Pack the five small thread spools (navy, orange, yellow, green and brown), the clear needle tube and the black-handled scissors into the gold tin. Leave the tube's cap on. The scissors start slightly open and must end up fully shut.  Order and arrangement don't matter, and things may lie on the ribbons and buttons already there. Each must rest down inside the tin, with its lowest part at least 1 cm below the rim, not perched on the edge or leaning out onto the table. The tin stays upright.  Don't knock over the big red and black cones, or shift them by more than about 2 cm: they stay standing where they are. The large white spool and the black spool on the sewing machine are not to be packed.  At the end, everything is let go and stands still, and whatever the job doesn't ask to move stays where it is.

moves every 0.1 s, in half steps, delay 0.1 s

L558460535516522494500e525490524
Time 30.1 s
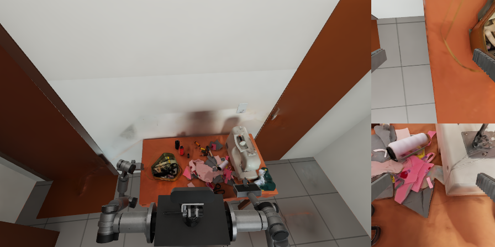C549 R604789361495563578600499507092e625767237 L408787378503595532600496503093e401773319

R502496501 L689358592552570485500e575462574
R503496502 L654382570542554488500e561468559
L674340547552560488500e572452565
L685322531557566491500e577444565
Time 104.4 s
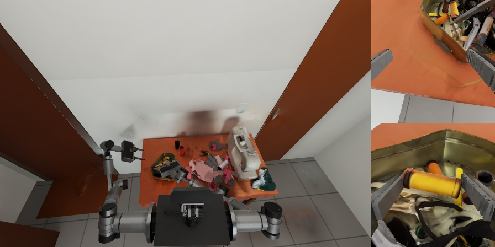C549 R459806404462558572588500547059e554760318 L417781406566573518527499404079e386755333

R500520500e502496508
R500512500
R500504500500500500514
R500500500500500500511
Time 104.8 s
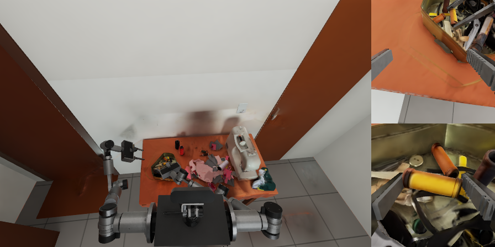C549 R459810403462558572588500547059e554760318 L417781406566573518527499404079e386755333

R500500500500500500506
hold
hold
hold
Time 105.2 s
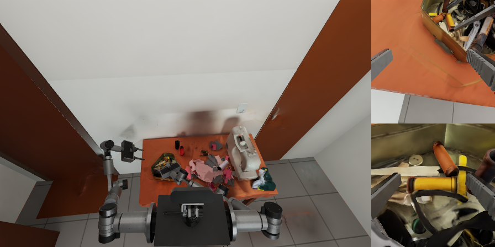C549 R459811404462558572588500547070e554760318 L417781406566573518527499404079e386755333

R500488500
R500476500
R500472500
R500476500
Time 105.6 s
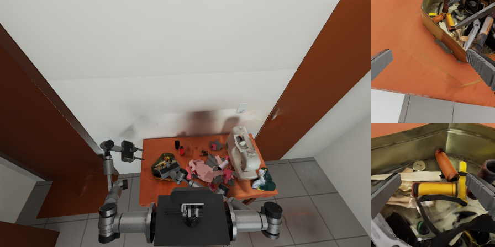C549 R459807403461558572588500548070e554760318 L417781406566573518527499404079e386755333

R502478497
R506476492
R507476490
R506476492500500500509
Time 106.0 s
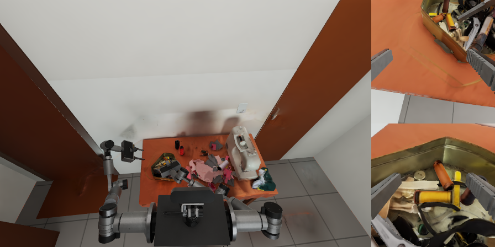C549 R459801403461557572588499548070e555760319 L417781406566573518527499404079e386755333

R504474491500500500509
R505474489
R505476489e509500511
R507476490e508498513
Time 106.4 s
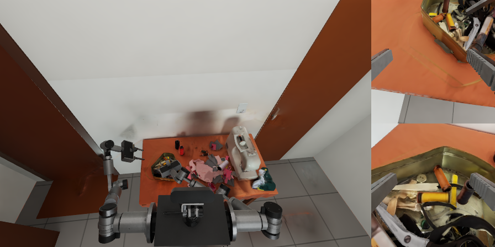C549 R460796400461557572588500547078e556761319 L417781406566573518527499404079e386755333

R506484492
R501490498
hold
hold
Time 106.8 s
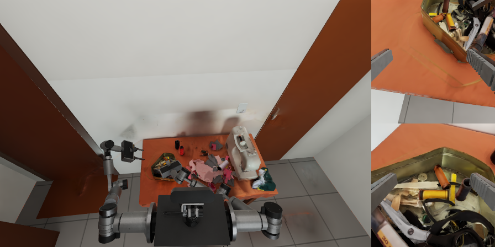C549 R461793399461558572588500547078e557761320 L417781406566573518527499404079e386755333

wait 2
R506502502e501502498
R526504511494502501500e511510495
R555504523489506502500e520520492
R587508536487508501500e531528487
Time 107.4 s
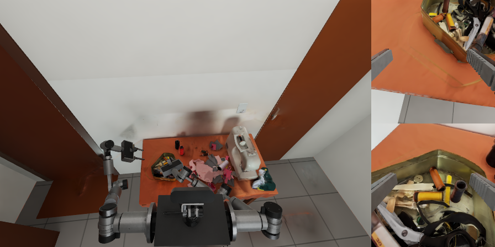C549 R463792401461558572588500547078e558762320 L417781406566573518527499404079e386755333

R618512548484510501500e541534482
R650518558484512501500e548538480
R679522561488516499500e554540474
R703526558491518496500e557538471
